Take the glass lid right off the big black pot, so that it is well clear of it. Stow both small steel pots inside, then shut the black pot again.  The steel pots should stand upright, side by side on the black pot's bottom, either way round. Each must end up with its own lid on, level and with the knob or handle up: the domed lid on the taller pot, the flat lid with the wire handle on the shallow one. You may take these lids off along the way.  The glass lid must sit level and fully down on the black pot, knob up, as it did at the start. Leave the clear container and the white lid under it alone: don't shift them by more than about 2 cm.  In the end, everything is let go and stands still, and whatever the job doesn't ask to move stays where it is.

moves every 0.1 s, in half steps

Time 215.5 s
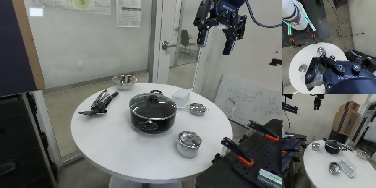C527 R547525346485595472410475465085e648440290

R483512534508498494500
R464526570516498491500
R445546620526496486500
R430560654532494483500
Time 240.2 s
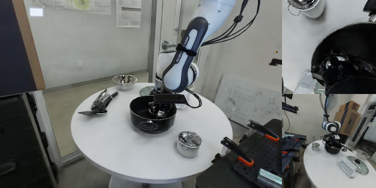C527 R527624412497600500400497493034e579466370

R499526507502498495490
R503522505
R505520502499498494490
R507518501499498494490
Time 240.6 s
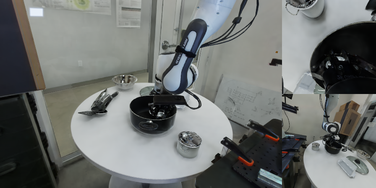C527 R527625412498600500400498493034e578468370

R505516502
R505514502
R503514503
R503514503
R503514503
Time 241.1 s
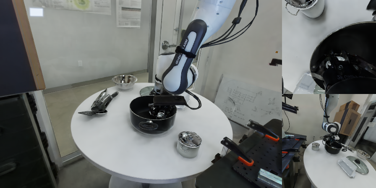C527 R527625412498600500400498492034e578468371

R503512503
R503510503
R501504502
hold
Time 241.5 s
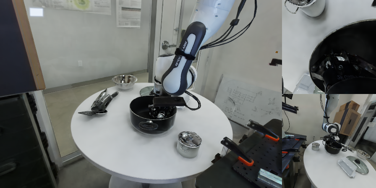C527 R528627412500600500400500492034e577469371

hold
hold
hold
hold
R502498499500500500514
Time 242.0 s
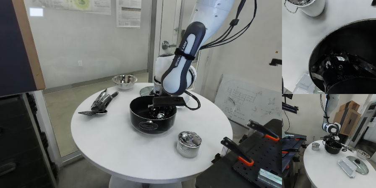C527 R527627413500600500400500492033e577469371

R502498499500500500513
R502498499500500500513
R502498499500500500507
R506464495497500499500
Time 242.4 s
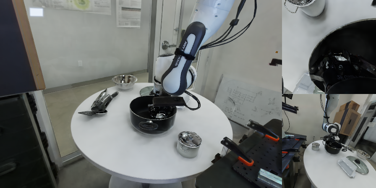C527 R527627413501600500400501492047e577468370

R512430488496500495500
R513386485496500495500
R513352481494500496500
R515358475
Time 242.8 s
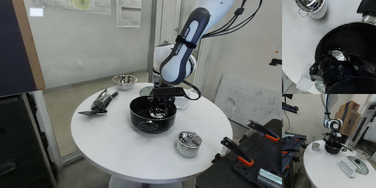C527 R527614414504600500400504492047e581461366

R519378474495502503500
R542412458500514509529
R564440444504524514529
R606466414504552514527
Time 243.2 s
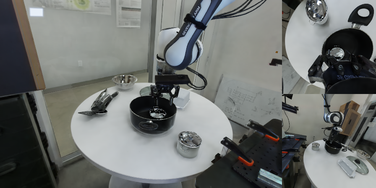C527 R531601411502600501400502500063e588450359

R635478391506574513517
R650488382503588512508
R651490378502592510500
R629496392502576508500
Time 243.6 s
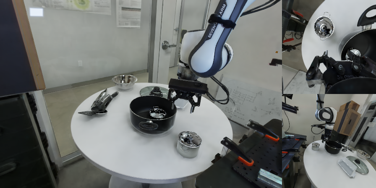C527 R551602396500600502409499540076e594443351

R608502408503558505500
R575512434503538505500
R552522456503524505500
R527526477502512504500
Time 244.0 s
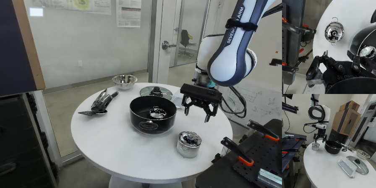C527 R562604387499600502418498557076e596441348

R510532493501506502500
R502528499
R500526500500502500500
R500520500497500499500
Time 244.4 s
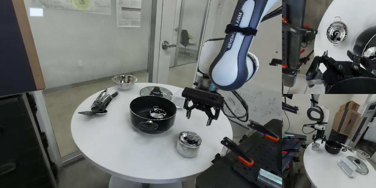C527 R564607385500600501419500558076e594442350

R501516497
R499512498
R499508498
R498506501
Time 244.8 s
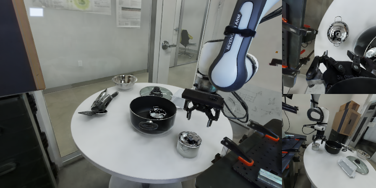C527 R565608384501600500419500558076e593443351

R496506502
R496506502
R496506502
R498506501
R499504503
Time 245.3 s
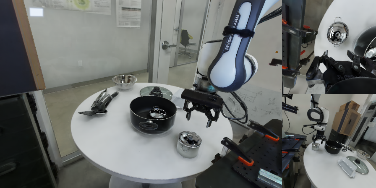C527 R564608384501600500419501559076e593443351

R502504504
R503502505
R502500504
hold
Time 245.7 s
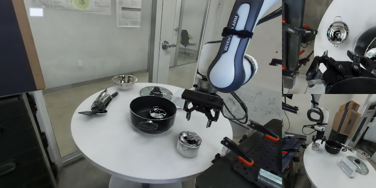C527 R564609384500600500419500558076e593444352

hold
hold
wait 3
R487516500503500501500
R473534499503498503500
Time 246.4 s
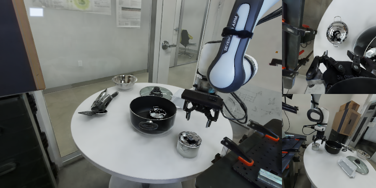C527 R564609385499600501418499558076e592444352

R474548497
R478558495
R488560497
R493558499
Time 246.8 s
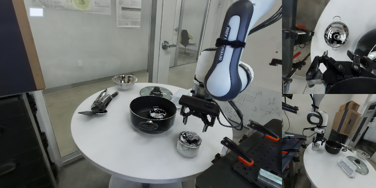C527 R561616384498600501418498557076e587449357

R497546499
R497538499
R499526498
R498518496
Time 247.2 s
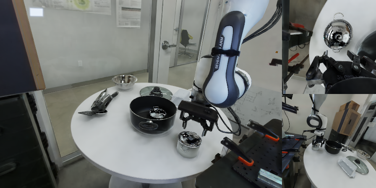C527 R562621384499600501418498557076e583454360

R500512496498500496500
R503508492
R501506493
R501504493
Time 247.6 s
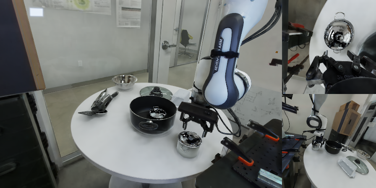C527 R562622384499600501418499557076e583455361

R499502494498500496460
R500502496498500496460
R500502496498500496460
R500502496498500496460
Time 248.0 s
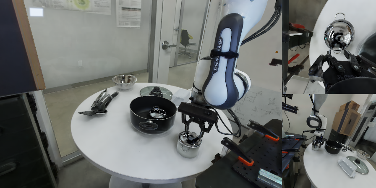C527 R562622383499600501418499557048e582455361

R501502497499502498460
R503502501499502498460
R510478498497502497466
R514456491495502494470
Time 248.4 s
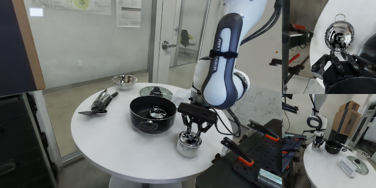C527 R562622382501600499418501557029e583454359

R516416491493496494470
R509376491493490494470
R494344501495476498490
R485326507495466498490
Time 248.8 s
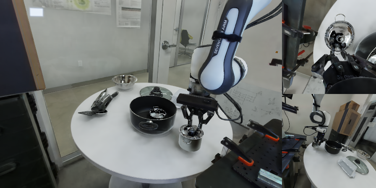C527 R561610383505600495415507552029e590445351

R465338525498460501490
R449358541502458504490
R423392567503454505490
R404418584502450504490
